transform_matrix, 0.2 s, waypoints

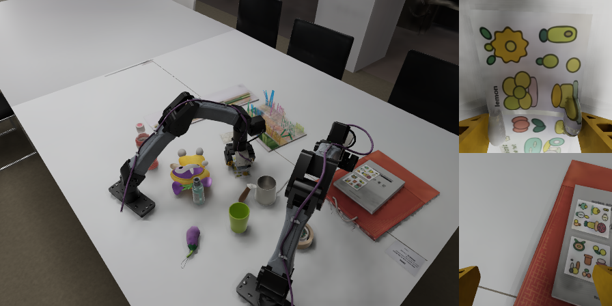R 562 -235 133, 73 3 -68, 4 -100 0, 92. L 405 106 14, 0 0 -100, -76 65 0, 66. Camera -357 -445 956, 57 45 -69, 62 -78 0
right matrix: 0.683 0.044 0.730 0.562 0.030 -0.999 0.032 -0.235 0.730 0.000 -0.683 0.133; gripper: 0.092
left matrix: -0.649 -0.761 0.001 0.405 -0.761 0.649 0.001 0.106 -0.001 0.000 -1.000 0.014; gripper: 0.066

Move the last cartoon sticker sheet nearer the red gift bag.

right matrix: 0.682 0.044 0.730 0.562 0.030 -0.999 0.032 -0.235 0.731 0.000 -0.682 0.133; gripper: 0.093
left gripper: 0.084
